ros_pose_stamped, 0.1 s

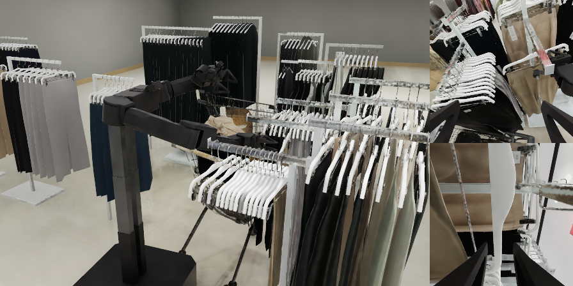R 693 3 1187, 100 -9 0, 0 0 100, 31. L 418 211 1406, 93 -2 -37, -15 -93 -34, 99. Camera 971 -1613 1793, -31 89 -34, 94 33 0
right_pose: {position: {x: 0.6926, y: 0.0031, z: 1.1872}, orientation: {x: 0.520, y: 0.477, z: 0.477, w: 0.524}}
right_gripper: {position: 0.0310}
left_pose: {position: {x: 0.4176, y: 0.2111, z: 1.4060}, orientation: {x: -0.811, y: 0.159, z: -0.554, w: 0.099}}
left_gripper: {position: 0.0993}

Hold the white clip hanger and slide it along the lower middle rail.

right_pose: {position: {x: 0.7094, y: -0.0019, z: 1.1868}, orientation: {x: 0.524, y: 0.473, z: 0.474, w: 0.526}}
right_gripper: {position: 0.0316}
